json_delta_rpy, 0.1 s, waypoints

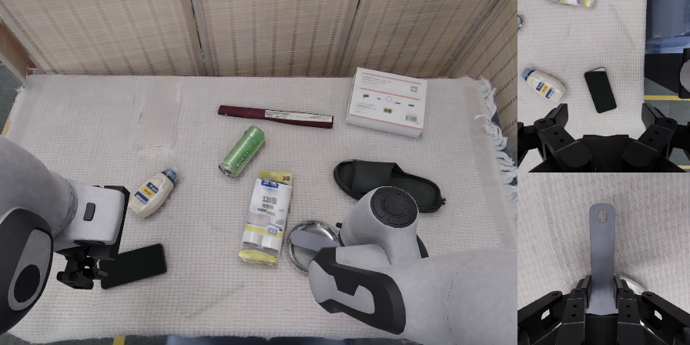R 378 -206 50, 0 2 -100, -97 25 0, 25. L 330 241 307, -1 -1 -100, -100 3 1, 85. Camera 212 -17 887, 39 1 -92, 1 -100 -1

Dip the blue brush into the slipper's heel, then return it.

{"right": {"position": {"x": -6.2, "y": 1.9, "z": -7.6}, "rotation": {"roll": -0.7, "pitch": 0.3, "yaw": -0.1}, "grip": 0.01}}
